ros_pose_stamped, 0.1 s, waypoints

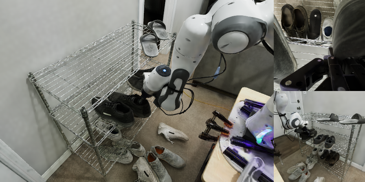R 601 96 -87, 40 -10 -91, -9 99 -14, 10. Camera 205 672 659, 43 -58 -69, -79 -62 2
pose: {position: {x: 0.6006, y: 0.0960, z: -0.0868}, orientation: {x: -0.057, y: 0.976, z: -0.061, w: 0.200}}
gripper: {position: 0.0099}

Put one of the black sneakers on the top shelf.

pose: {position: {x: 0.6010, y: 0.0832, z: -0.0597}, orientation: {x: -0.061, y: 0.976, z: -0.065, w: 0.200}}
gripper: {position: 0.0004}
